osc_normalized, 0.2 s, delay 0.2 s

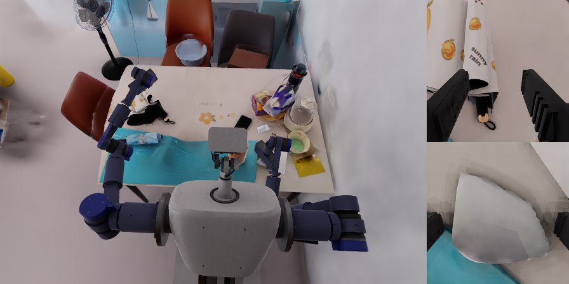R 429 -245 21, 7 -6 -100, -81 -59 -2, 79. L 771 448 242, 47 10 -88, 62 -74 24, 36. Camera -138 28 1286, 48 2 -88, 4 -100 0

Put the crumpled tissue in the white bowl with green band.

[-0.005, 0.000, -0.022, 0.000, 0.000, 0.000, -0.89, 0.000, 0.000, 0.000, 0.000, 0.000, 0.000, 0.13]
